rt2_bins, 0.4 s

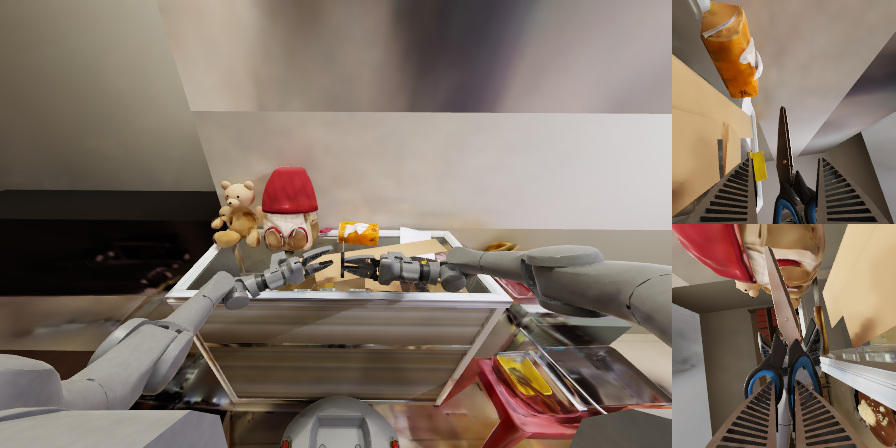R 411 -10 136, 18 98 -3, -15 0 -99, 17. L 477 50 119, 45 -89 9, -15 2 99, 68. Base. Camera -107 27 596, 87 0 -50, 0 -100 1

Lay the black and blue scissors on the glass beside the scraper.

0 128 128 128 128 128 128 231 138 107 130 128 130 126 120 128 128 128
